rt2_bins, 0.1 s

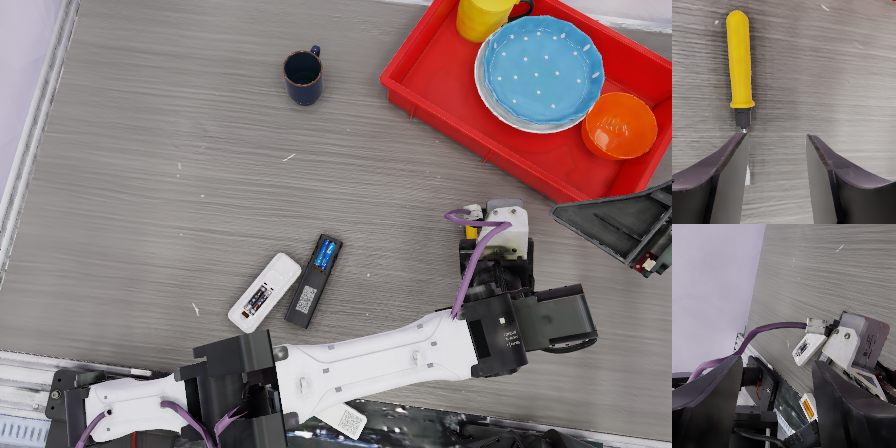R 287 -218 309, 56 77 -31, 22 -49 -84, 44. L 259 -220 77, 67 -17 -72, 9 -95 30, 36. Camera 145 1 756, 22 2 -98, 13 -99 0

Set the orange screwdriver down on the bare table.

0 128 128 128 128 128 128 128 128 128 128 128 128 128 151
